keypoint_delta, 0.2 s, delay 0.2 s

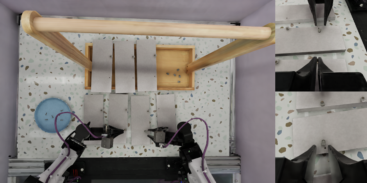R 107 854 -201, -91 40 7, 11 6 99, 23. L -33 831 -188, 98 19 -5, -4 -2 -100, 5. Camera 900, 5 100 1, 100 -5 0

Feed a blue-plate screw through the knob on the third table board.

R502516506488462490484459500 L500500500500500504500500495
